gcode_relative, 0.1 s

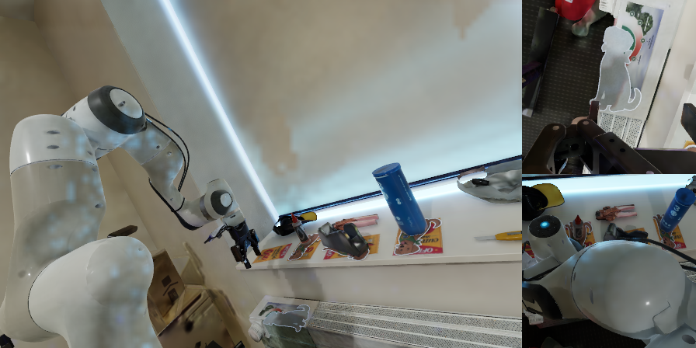R 433 283 76, -2 1 -100, 94 33 -2, 78. Camera 44 -459 400, 64 77 -4, 67 -59 -45

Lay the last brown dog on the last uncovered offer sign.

G91 G1 X-6.5 Y6.7 Z-25.9 A0.1 B-0.1 C-2.0 S77.8
